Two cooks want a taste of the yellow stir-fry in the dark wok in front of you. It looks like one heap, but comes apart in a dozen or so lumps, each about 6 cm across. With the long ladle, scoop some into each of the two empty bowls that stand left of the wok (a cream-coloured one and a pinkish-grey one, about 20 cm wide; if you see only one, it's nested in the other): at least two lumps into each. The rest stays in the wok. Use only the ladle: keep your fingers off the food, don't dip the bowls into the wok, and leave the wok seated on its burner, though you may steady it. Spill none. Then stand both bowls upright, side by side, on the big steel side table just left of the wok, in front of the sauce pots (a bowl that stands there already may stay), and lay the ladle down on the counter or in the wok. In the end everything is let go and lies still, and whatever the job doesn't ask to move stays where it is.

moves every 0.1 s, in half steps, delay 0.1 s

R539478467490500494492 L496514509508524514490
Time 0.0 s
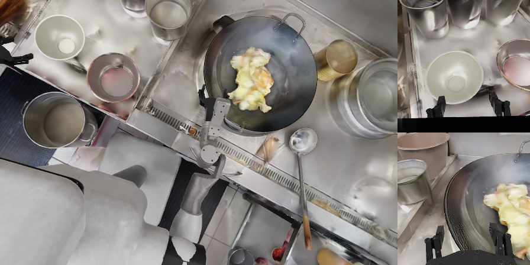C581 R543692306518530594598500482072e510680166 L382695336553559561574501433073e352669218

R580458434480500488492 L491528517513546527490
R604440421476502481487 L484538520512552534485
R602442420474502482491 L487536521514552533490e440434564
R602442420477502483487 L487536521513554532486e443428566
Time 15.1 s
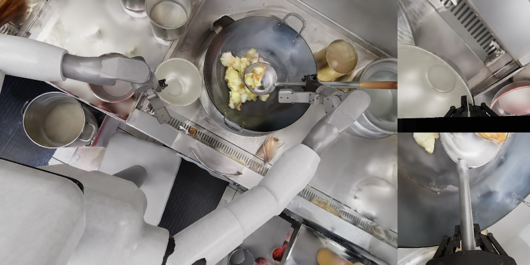C581 R630691313514585551478452585021e568639220 L492710307516598511409519462003e402632302

hold
R463484512506490499490
R425468522512482498490
R414462523514480497490
R416464518511480496490
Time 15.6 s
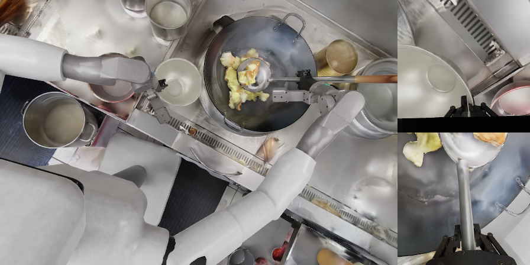C581 R619686317509581558471447580021e568643215 L492710307516598511409519462003e402632302

R414462519514480497490
R413460521514480497490
R412462519513480495490
R409458521514480497490
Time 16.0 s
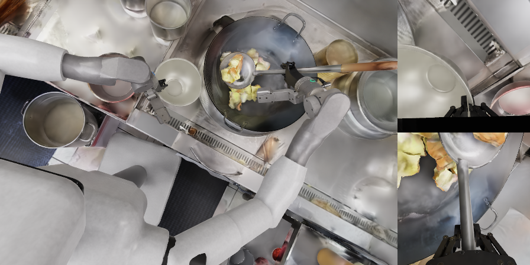C581 R600678322501575566458440569021e568648208 L492710307516598511409519462003e402632302

R404462517518480492490
R399464513524480486490
R392476503527482483490
R387480499529484482490
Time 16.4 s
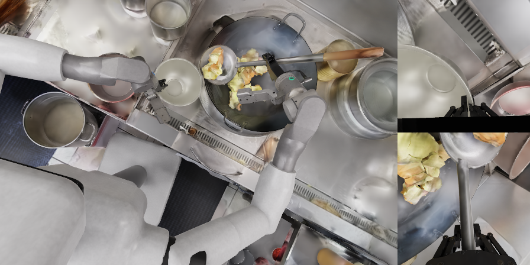C581 R580670326496564577445434552021e566652202 L492710307516598511409519462003e402632302

R390476493535482476490e489518428
R397470489539482471490e489514424
R425472476541488468490
R443472472543490467490
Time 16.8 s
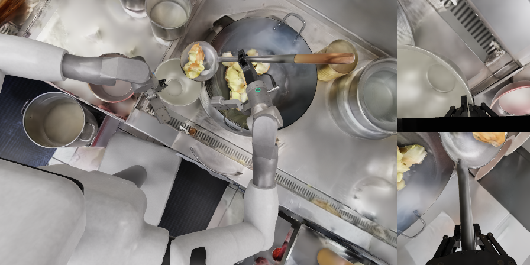C581 R559663326496541591428436526021e563656188 L492710307516598511409519462003e402632302

R456482463543492467490
R456490458544494468490
R459510440547500474490
R463522427551502481490
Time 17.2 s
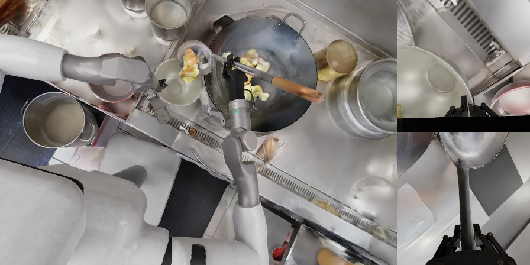C581 R550657319498507600412452501021e558658173 L492710307516598511409519462003e402632302

R465540421548504484490
R470550423548506484490
R483538454526504492490
R498526488
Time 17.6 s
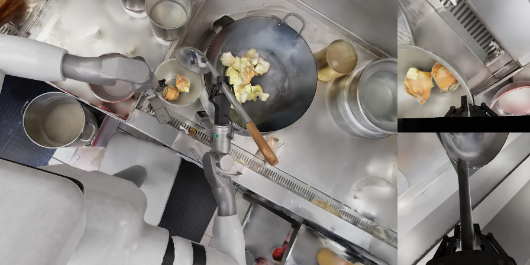C581 R543661305498471596407466488021e546664162 L492711307516598510409519462003e402632302

hold
hold
hold
hold
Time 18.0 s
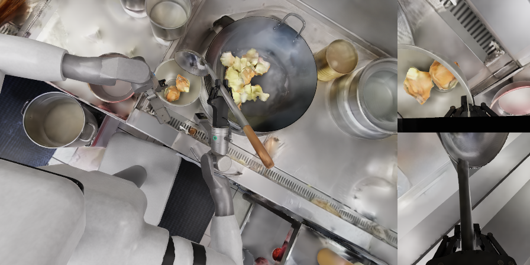C581 R543662304499470595407466488021e545664161 L492710307516598510409519462003e402632302

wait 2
R523462501498502497490
R548424503495504496490
R560412510483516482490
R557428516470528471490 Le506466506
R553444521469530469490 L467502498502500499498e474460508
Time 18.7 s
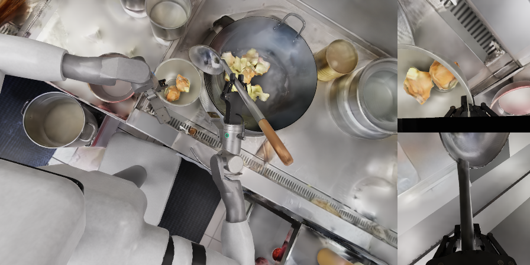C581 R553651306507481598404472501021e552657161 L492710306516598510409519462003e401631302

R554456527469530469490 L432502502506500499498
R563474534472528470490 L406506512
R563482538475526473490 L400504526502500499498
R569492541472526475490 L397500542
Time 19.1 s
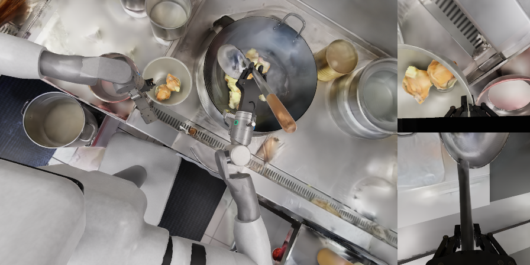C581 R566646311527501596404495527021e561652168 L479710309517598513409521463003e390626302

R571486545473526472490 L397500542501498497498e402470477
R578478548473528472490 L396498544503498496498
R578476553474528474490 L396498543
R580472556476528474490 L397500542501498497498
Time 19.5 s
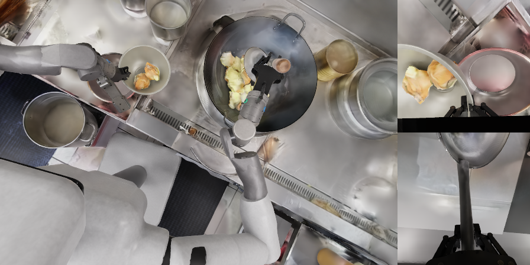C581 R581647319547516587413522543021e565652185 L458710318519597516410523464003e369622297

R581476555475528475490 L398500543
R581482555475526475490 L397500542501496497498
R581484553477526476490 L400498542
R584494551476526477490e504452592 L400498542500496496498
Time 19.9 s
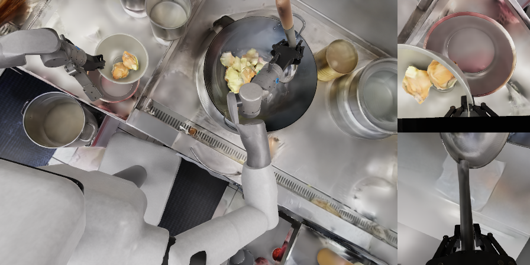C581 R597644330566521572428546552021e565651207 L437709328519596518410525465003e353619287

R583498550476526477490e503442590 L401498544e444502442
R556492526485516486490 L401500544500496496498e451506445
R518490508497506495490 L403500543502496495498
R506496499 L403500543502496495498
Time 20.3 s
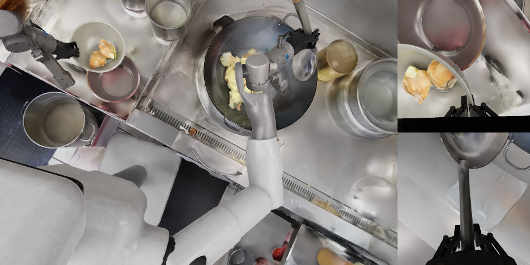C581 R610644338577521560441560554021e565644221 L416709338520596520410526466003e343619277

R503498498e512476498 L403498543501496493498
R503498498e515472498 L407506543501496493498
R511490496 L412514543502496495498
R507498496 L426538532499496494498
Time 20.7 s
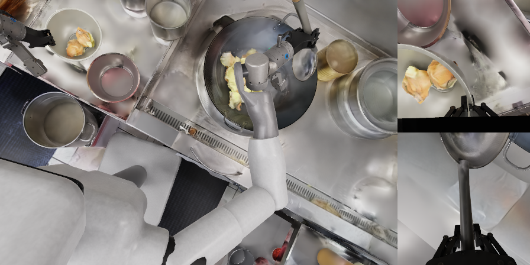C581 R609644338577521560441560554021e567641221 L396709348521595522410528466003e338619270

R503502498 L438558524497496495498
L452570513
L464574509
L473570506
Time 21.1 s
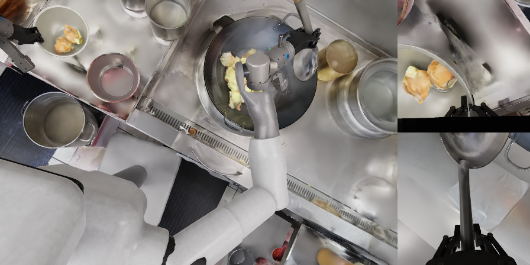C581 R610644338577521560441560554021e567641221 L383720354522595523411529466003e339620272

Re506484499 L480564505e516530516
Re506484499 L493548499e511526512
L505536497497496495498
L511516499
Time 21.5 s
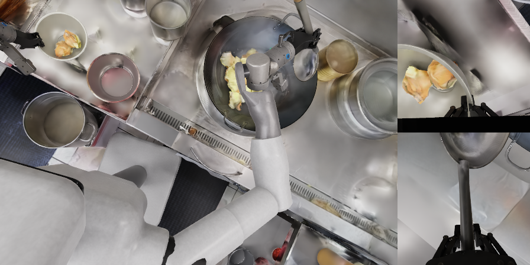C581 R610644338577521560442560555021e568639220 L378732355521595522410528466003e342625275

L508506498
L508502498
L508502498
L508500498
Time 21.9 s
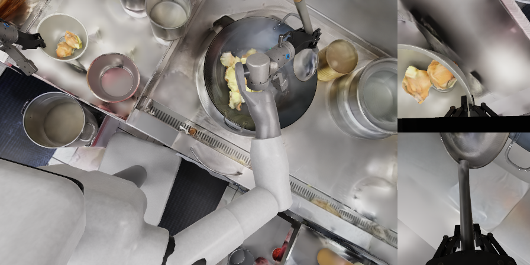C581 R610644338577521560441560555021e568639220 L378733355521595522410528465003e343625276

L507500496
L506500499
L504500500
hold
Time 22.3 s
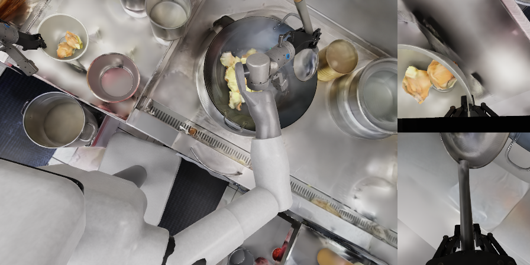C581 R610644338577521560442560555021e568639220 L379733355522595522411529464003e343625276

hold
hold
L503498501502500499516
L503498501502500499516
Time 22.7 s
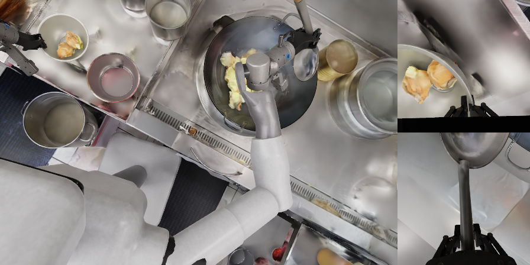C581 R610644338577521560442560555021e568639220 L379733355523595522411530464004e343625276

L498500497500502500512
L496502497
L495502498
L496502497
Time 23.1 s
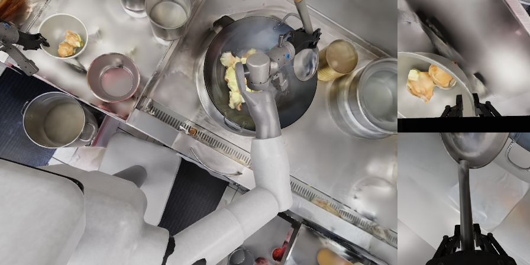C581 R610644338577521560442560555021e568639220 L379733355524595522411530465017e342625276

hold
hold
hold
L494480494
L490458490
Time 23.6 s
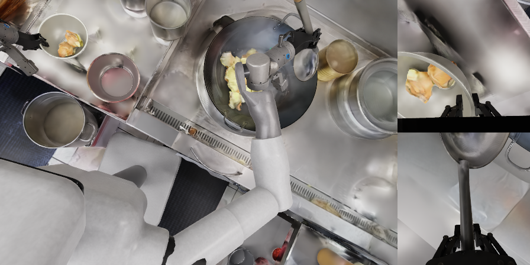C581 R610644338577521560442560555021e568639220 L379733354523595522411530465017e342625275

L489444492
L493442492
L525430472497500499508
L560418452494500497508
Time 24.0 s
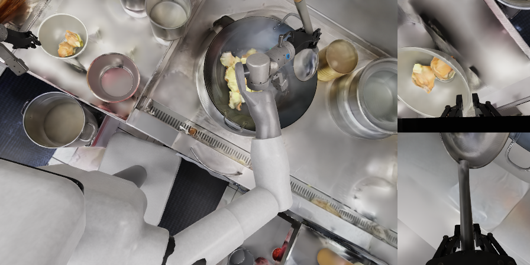C581 R610644338577521560442560555021e568639220 L377723351523595521411529464019e338621269

L587424442496502493512
L585438439497502495508
L583474435496502497507
L581502436496502497500
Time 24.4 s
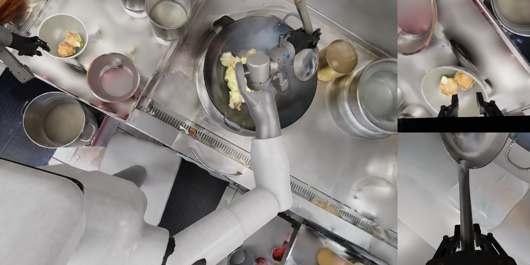C581 R610644338577521560442560555021e568639220 L392710338525595517412530463031e334618264

L576528432495502498500
L571544435495502498500
L570548437495504498500
L569550436495502498500
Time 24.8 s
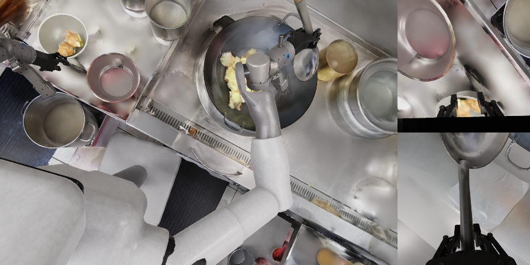C581 R610644338577521560442560555021e568639220 L407715327526595515412530463034e335619265

L570548437
L569550436495504498500e521538529
L543530458496504500500e513530515
L514510481
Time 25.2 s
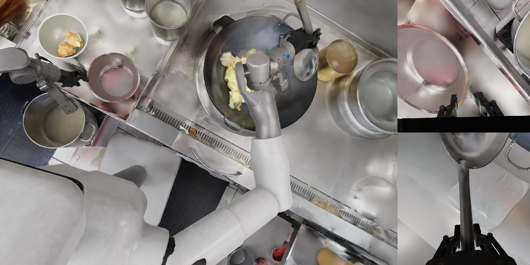C581 R610644338577521560442560555021e568639220 L420724315527595512412530463034e339624271

hold
hold
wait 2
L507522505
L515544510
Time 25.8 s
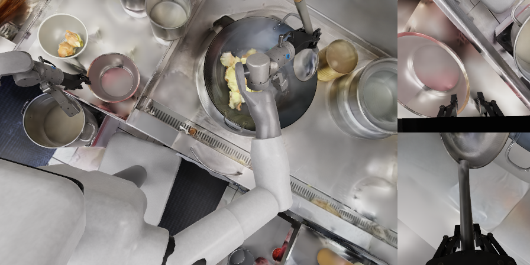C581 R610644338577521560442560555021e568639220 L421725314527596512412529463034e340625272

L515554506
L512552505
L508538502
L504526500
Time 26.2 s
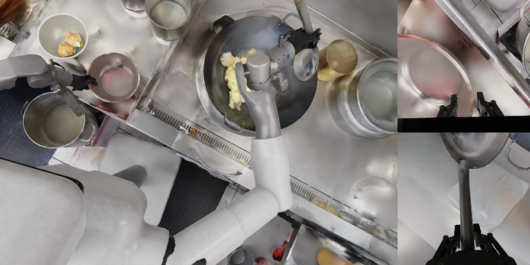C581 R610644338577521560442560555021e568639220 L424734316527596512412530463034e343630276

L502514499498498501466
L500506500498498501466
L498502501500500500479
hold
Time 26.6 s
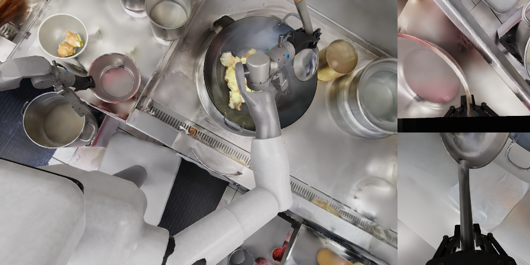C581 R610644338577521560442560555021e568639220 L424737316526596512412529462003e345631277

hold
hold
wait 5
L508464498
L515426498
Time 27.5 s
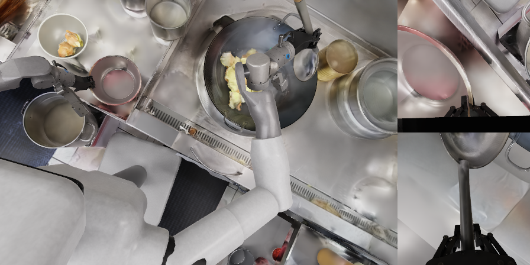C581 R610644338577521560442560555021e568639220 L424736315526596511412528462003e345631277

L543396503
L557392503
L582410495502502499498
L599428493503502501498
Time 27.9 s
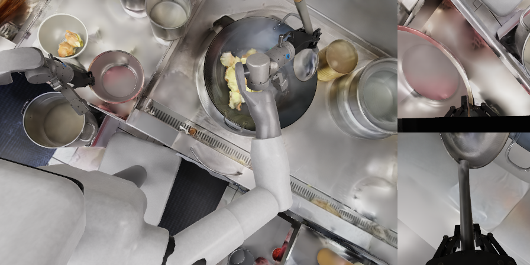C581 R610644338577521560442560555021e568639220 L431719314525596511412527461003e345628278

L616458485e571536561
L619480483503502501498e588542563
L621496478
L620496481500502500498
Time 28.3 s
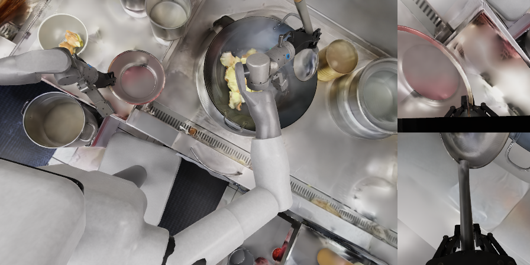C581 R610644338577521560442560555021e568639220 L452712311523597511411525462003e359633289

L617496484501502502498
L619496483501502502498
L618496482501500502498e625494538
L616496483499500503498e626482528
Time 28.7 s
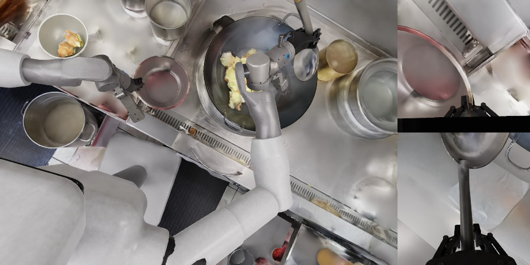C581 R610644338577521560442560555021e568639220 L475713307521597511411524462003e381638298

L570494495
L524494502
hold
L502496499
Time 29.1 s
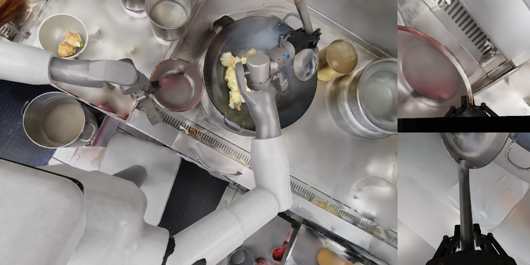C581 R610644338577521560442560555021e567639221 L487713306520597511410523462003e394636301

L502496499
L502496499
L502496499
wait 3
R480550521481502499490
R460598543464504497490
R454610544471502498490
R474592526485502497490
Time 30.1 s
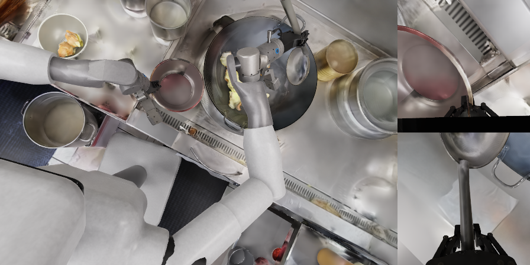C581 R606656342579528555443568546021e563641228 L487712306520597511410523462003e394636301

R483580510490502499490e480510522
R470578508491500500490e481510520
R462550505495498507490
R455536502497500515490
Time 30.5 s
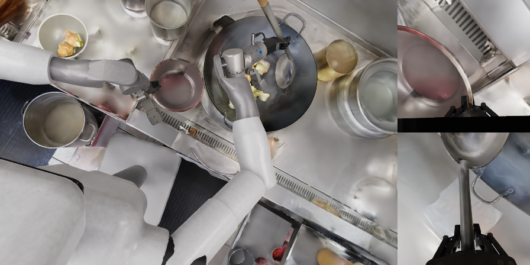C581 R601671345579532552444571543021e559643232 L487712306520597511410523462003e394636301

R472518483511500533490
R487504468524500546490
R506498458528506551490
R504502459530508550490
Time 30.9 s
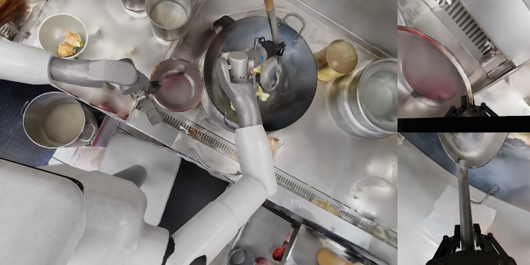C581 R599673340571545554430550550021e562645226 L487712306520597511410523462003e394636301

R501510465526508554490
R502516467520508555490
R497524470518510556490
R493526472518510556490
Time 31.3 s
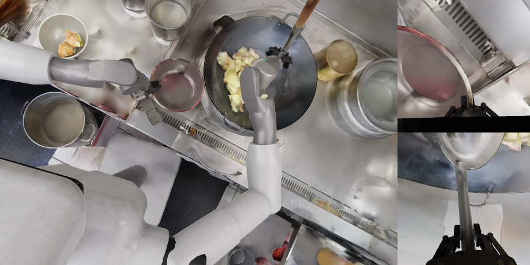C581 R601674333556558559423512563021e565647216 L487712306520597511410523462003e394636301

R506530469517514555490
R515538466517516555490
R525554463517518555490
R528564464515516556490
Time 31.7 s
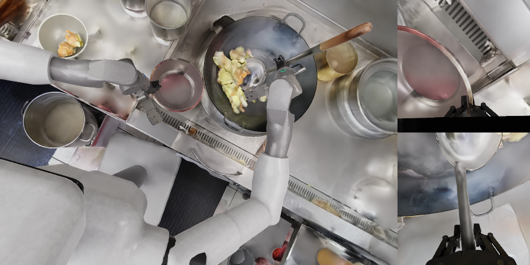C581 R605679326539569562434474570022e566649209 L487712306520597511410523462003e394636301

R522572462513518555490
R520574461513520555490
R507558455511524551490
R498536448509530548490
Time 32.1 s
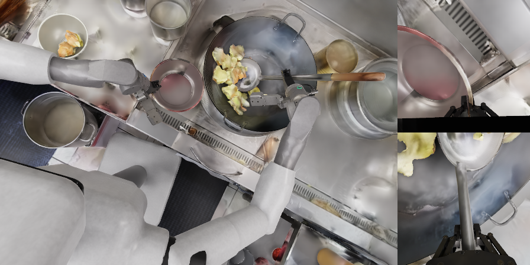C581 R610692318520574564461446574021e566652203 L487712306520597511410523462003e394636301

R500488463506520531490
R507448480502510515490
R503452498503502505490
R499474510
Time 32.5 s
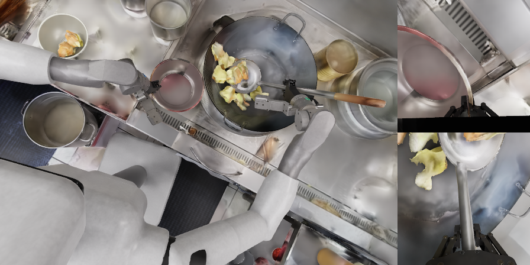C581 R611691310514577562482440578021e566653199 L487712306520597511410523462003e394636301

R495494507
R494496506
R494496506
R494496506
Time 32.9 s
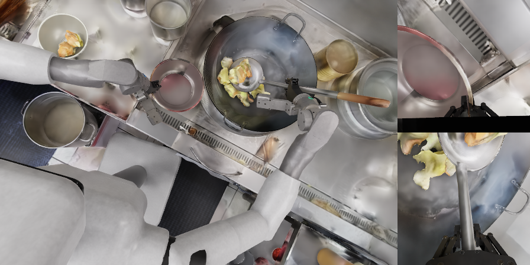C581 R611689310514576563482439577021e566652199 L487712306520597511410523462003e394636301

R496498505
R497498502
hold
hold
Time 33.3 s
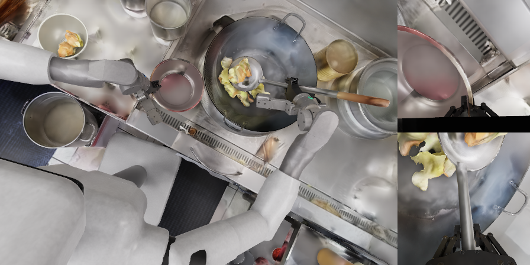C581 R611689311514576564482439577021e566652199 L487712306520597511410523462003e394636301

hold
hold
R471478514502484499490
R442458528505468497490
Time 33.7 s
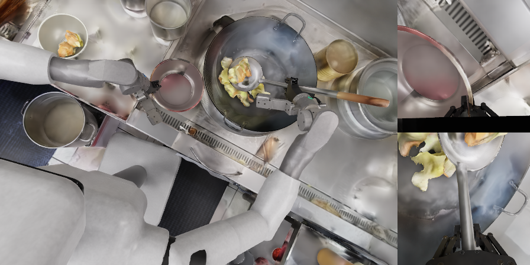C581 R610688311512576564480438576021e566652200 L487712306520597511410523462003e394636301

R428446536507462496490
R430444535507464496490
R424444536508464493490
R417448535509464492490
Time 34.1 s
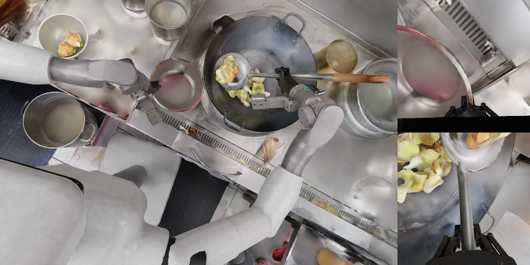C581 R595678318496573569460436565021e567650202 L487712306520597511410523462003e394636301

R402456530516468488490
R394462523523472485490
R387474511526476481490
R387478506528478480490
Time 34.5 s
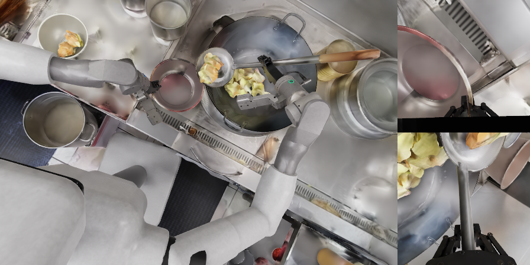C581 R575669324487563576441434545021e566652201 L487712306520597511410523462003e394636301

R395474497535480476490e486524442
R407470490539482471490e484520431
R431472479540488466490
R447474475541490468490
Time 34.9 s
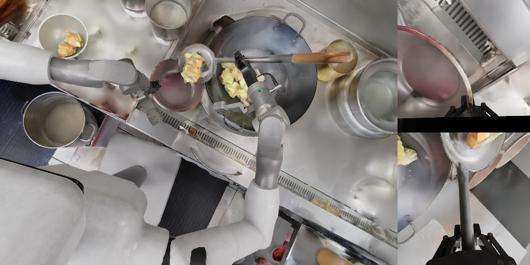C581 R556662324487543589423439518021e563657189 L487712306520597511410523462003e394636301

R454484464542492469490
R457492456542494469490
R457510439543498474490
R461520430545502477490
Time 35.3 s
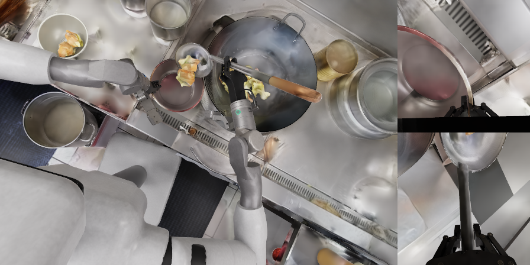C581 R546656317489513599410457496021e557659173 L487712306520597511410523462003e394636301

R462538425544502480490
R465544426547502481490
R480538456525502491490
R495526487e494498490
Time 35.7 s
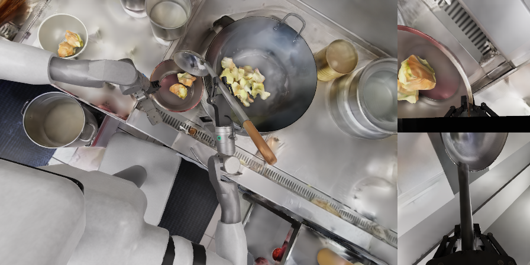C581 R539659303489481598404476485021e546661158 L487712306520597510410522462003e394636301

Re509494500
hold
hold
hold
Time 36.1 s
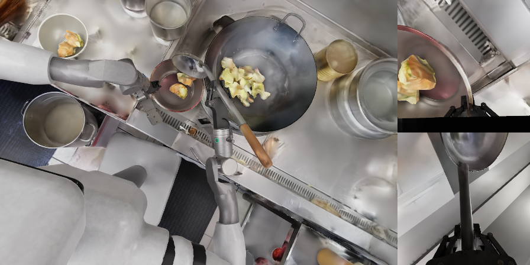C581 R539660303489481598404476485021e546661158 L487712306520597511410523462003e394636301

R531474506493504508490
R559444511488506516490
R582452516482510526490
R594488520473514538490 Le508468509
